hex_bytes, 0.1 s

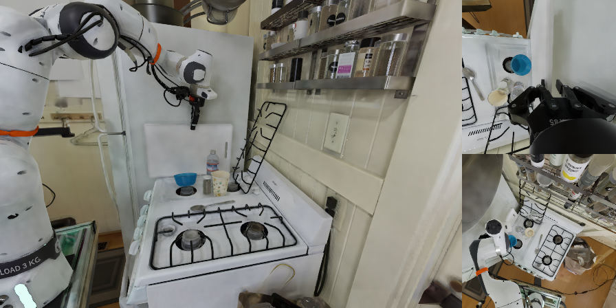R -186 189 988, -20 96 21, -23 -26 94, 34. Camera 467, 2 32 95, 100 -5 0

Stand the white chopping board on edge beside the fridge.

8028278047867E37F79E5
